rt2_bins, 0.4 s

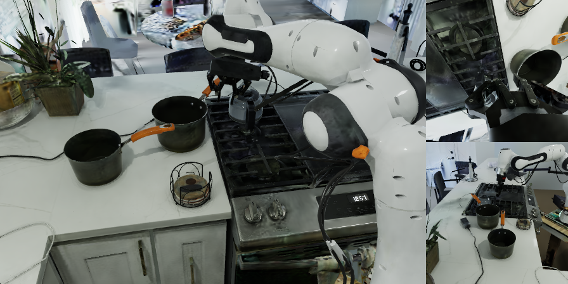R 651 -298 196, 16 -1 -99, 82 55 13, 39. Camera 79 488 762, 49 -62 -61, -78 -62 0

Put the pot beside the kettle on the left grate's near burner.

0 143 163 128 143 130 108 141
